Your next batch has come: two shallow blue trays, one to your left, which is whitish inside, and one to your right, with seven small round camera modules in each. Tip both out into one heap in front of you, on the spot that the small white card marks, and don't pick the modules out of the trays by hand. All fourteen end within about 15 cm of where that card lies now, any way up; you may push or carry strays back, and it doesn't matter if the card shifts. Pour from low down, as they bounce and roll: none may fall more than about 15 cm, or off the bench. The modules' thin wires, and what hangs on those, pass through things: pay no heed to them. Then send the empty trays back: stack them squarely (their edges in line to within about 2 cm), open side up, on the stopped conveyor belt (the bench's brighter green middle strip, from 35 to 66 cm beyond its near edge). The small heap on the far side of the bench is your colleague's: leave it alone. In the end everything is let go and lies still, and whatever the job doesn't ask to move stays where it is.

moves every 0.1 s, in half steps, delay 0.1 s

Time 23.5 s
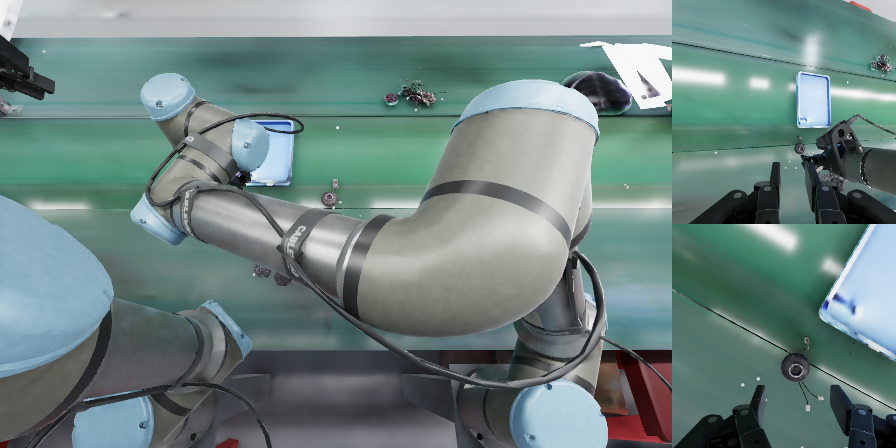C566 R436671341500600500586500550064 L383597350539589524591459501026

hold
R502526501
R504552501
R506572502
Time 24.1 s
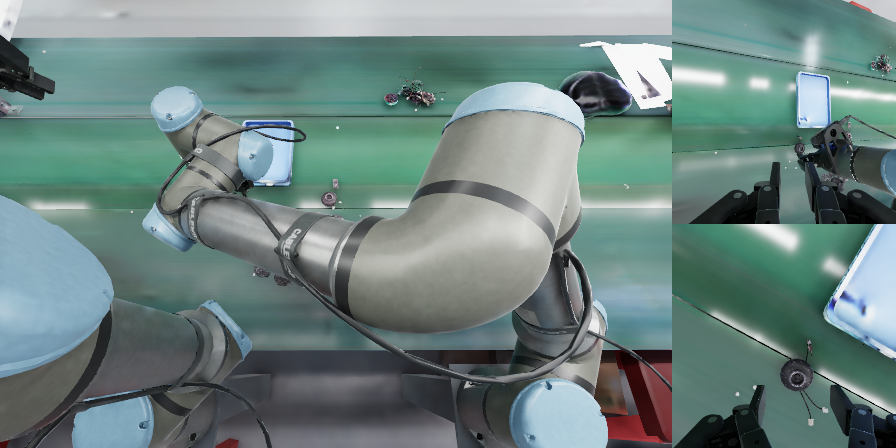C566 R436679341499600500586501551064 L383597350539589524591459501026

R504552501
R504542501
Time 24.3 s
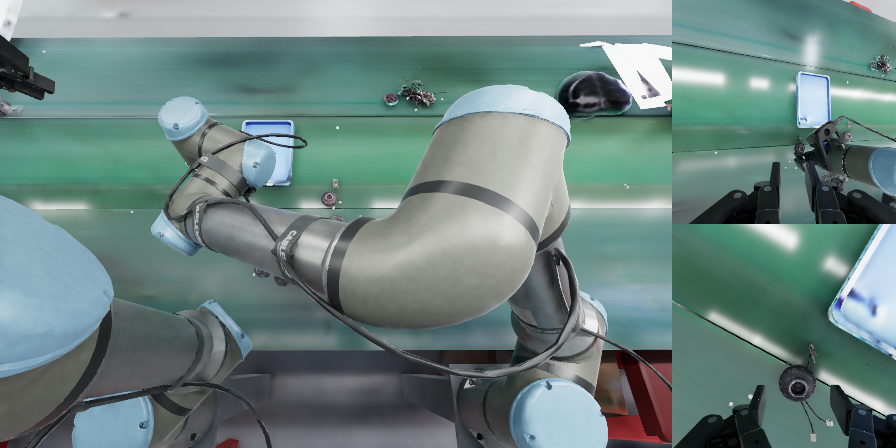C566 R436684341499600500586501551064 L383597350539589524591459501026

R504540499
R504526499501500498460
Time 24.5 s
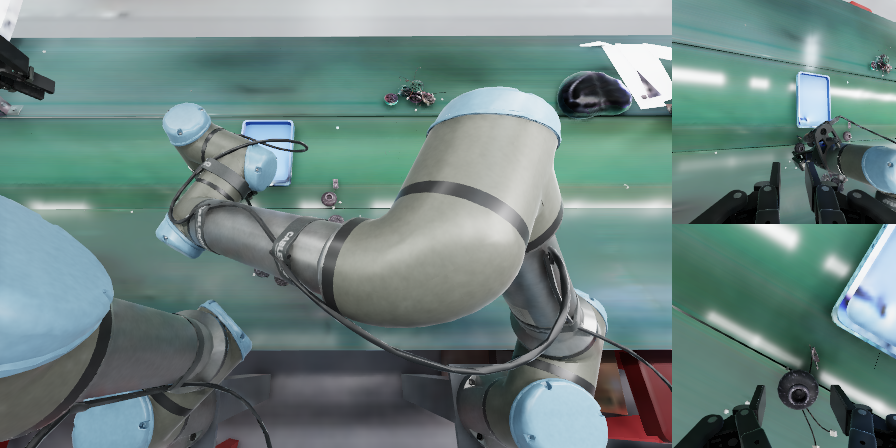C566 R436687341499600500586501551064 L383597350539589524591459501026

R504516499501500498460
R502506501501500498460
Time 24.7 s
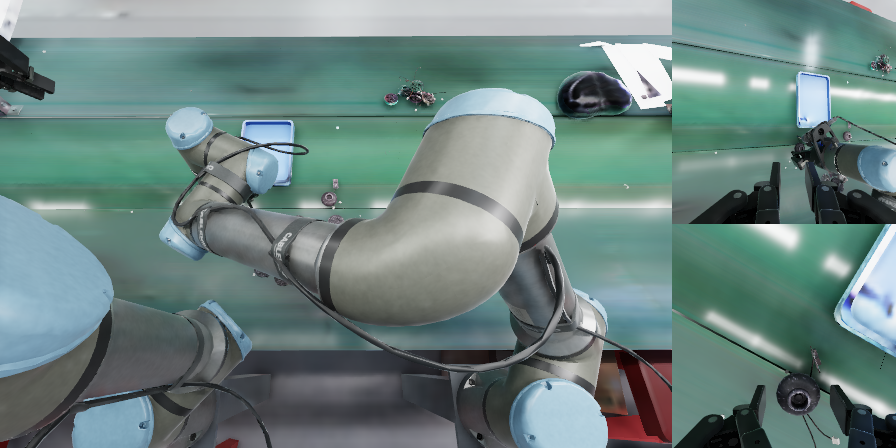C566 R436689341499600500586500551056 L383597350539589524591459501026

R503506499498500499460
R503486499498500499460
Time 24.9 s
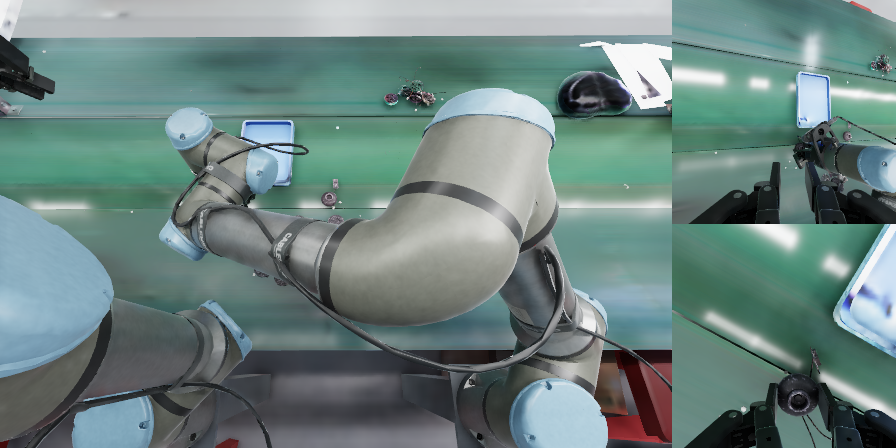C566 R437689341500600500586500551041 L383597350539589524591459501026

R500466500500500500460
R499446502500500500460
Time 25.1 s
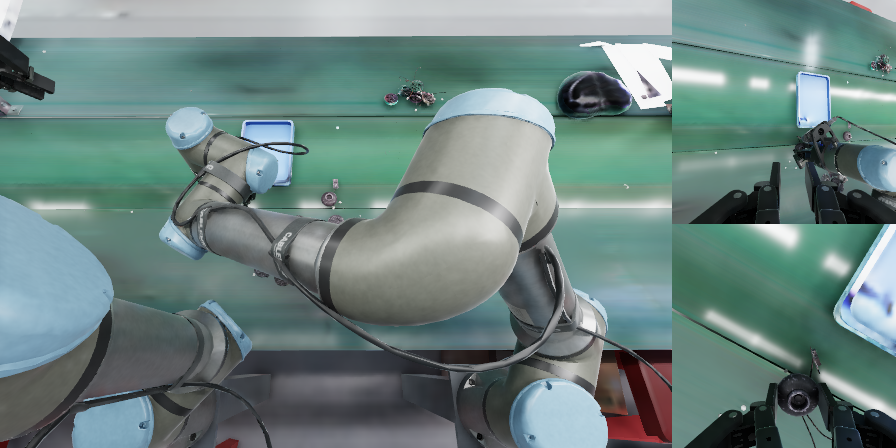C566 R437688341500600500586500551041 L383597350539589524591459501026

R497438503
R497460501
